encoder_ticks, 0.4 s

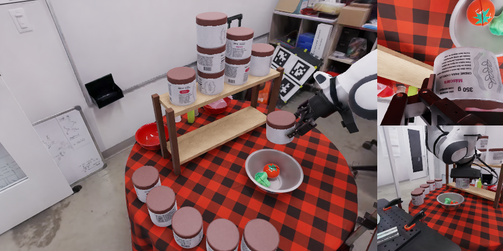R joints -86 37 55 -145 -20 183 -45, 521 -146 204, 50 25 -83, -41 91 3, 85. Camera 294 493 720, 59 -50 -63, -68 -73 -5
1068,2464,2673,400,1820,4131,1534,85

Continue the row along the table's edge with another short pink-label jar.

917,2551,2768,363,1677,4047,1448,45
